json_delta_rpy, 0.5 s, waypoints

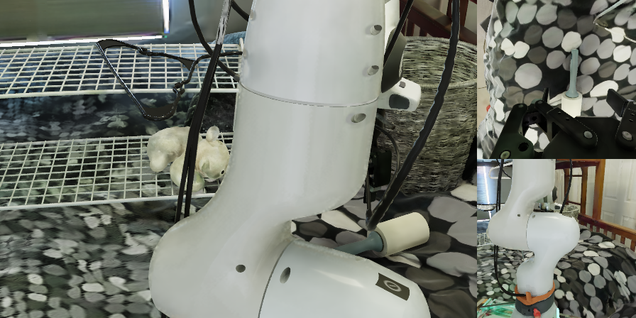R 519 153 479, 0 0 -100, 51 86 0, 89. Camera -400 -218 1081, 73 48 -49, 55 -83 0

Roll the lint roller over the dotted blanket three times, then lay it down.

{"done": true}
